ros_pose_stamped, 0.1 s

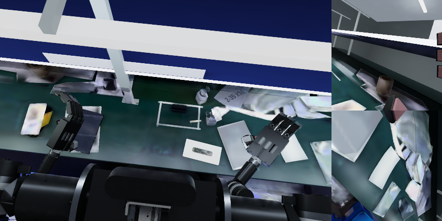R 363 -460 271, 89 15 -43, 16 -99 -1, 107, tips -36 86 166, 40 202 220, 38 229 196, 37 247 164. L 359 499 257, 71 -3 -70, -69 -17 -70, 97, tips -30 -94 162, 15 -198 200, 9 -222 175, 7 -239 143. Camera 22 -24 1405, 34 2 -94, 11 -99 2
right_pose: {position: {x: 0.3631, y: -0.4599, z: 0.2705}, orientation: {x: -0.843, y: -0.065, z: -0.532, w: 0.045}}
right_gripper: {position: 0.1075}
right_thumb: {thumb_x: -0.0358, thumb_y: 0.0856, thumb_z: 0.1660}
right_index: {index_x: 0.0402, index_y: 0.2016, index_z: 0.2204}
right_middle: {middle_x: 0.0378, middle_y: 0.2290, middle_z: 0.1964}
right_ring: {ring_x: 0.0370, ring_y: 0.2472, ring_z: 0.1643}
left_pose: {position: {x: 0.3593, y: 0.4994, z: 0.2573}, orientation: {x: -0.702, y: 0.597, z: -0.304, w: 0.241}}
left_gripper: {position: 0.0967}
left_thumb: {thumb_x: -0.0302, thumb_y: -0.0940, thumb_z: 0.1615}
left_index: {index_x: 0.0151, index_y: -0.1980, index_z: 0.1996}
left_middle: {middle_x: 0.0092, middle_y: -0.2224, middle_z: 0.1745}
left_ring: {ring_x: 0.0068, ring_y: -0.2388, ring_z: 0.1428}

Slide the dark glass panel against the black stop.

right_pose: {position: {x: 0.3681, y: -0.4492, z: 0.2636}, orientation: {x: -0.857, y: -0.128, z: -0.493, w: 0.078}}
right_gripper: {position: 0.1083}
right_index: {index_x: 0.0425, index_y: 0.2025, index_z: 0.2211}
right_middle: {middle_x: 0.0395, middle_y: 0.2298, middle_z: 0.1969}
right_ring: {ring_x: 0.0389, ring_y: 0.2482, ring_z: 0.1649}
left_pose: {position: {x: 0.3549, y: 0.5071, z: 0.2407}, orientation: {x: -0.749, y: 0.568, z: -0.293, w: 0.176}}
left_gripper: {position: 0.0970}
left_index: {index_x: 0.0165, index_y: -0.1991, index_z: 0.2003}
left_middle: {middle_x: 0.0102, middle_y: -0.2236, middle_z: 0.1753}
left_ring: {ring_x: 0.0083, ring_y: -0.2402, ring_z: 0.1436}
